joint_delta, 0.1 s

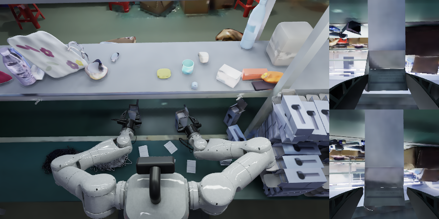R joints -9 -33 -39 -112 -103 28 44, 514 -151 223, 93 27 -25, -28 96 1, 65. L joints 43 -36 -7 -104 113 13 -51, 565 192 225, 98 -3 -21, 3 100 0, 66. Camera -154 -40 1290, 57 1 -82, 0 -100 -2

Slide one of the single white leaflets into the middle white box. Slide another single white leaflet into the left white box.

R500502500499500501499501 L500502500499500500500501
